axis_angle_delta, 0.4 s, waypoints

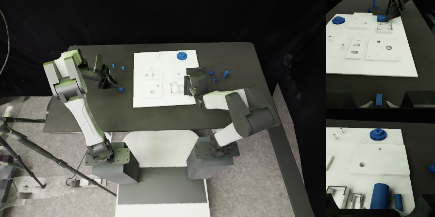R 332 -171 32, 83 3 -56, 4 -100 0, 46. L 360 228 61, 2 -87 -49, -100 -3 2, 24. Camera -192 2 830, 46 -2 -89, -6 -100 -1

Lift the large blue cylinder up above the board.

right position: 0.0 0.0 0.0; rotation: -0.38 0.08 0.92 0.1; gripper: 4.5
left position: 0.1 -0.2 0.4; rotation: -0.74 -0.49 0.46 0.8; gripper: 2.4
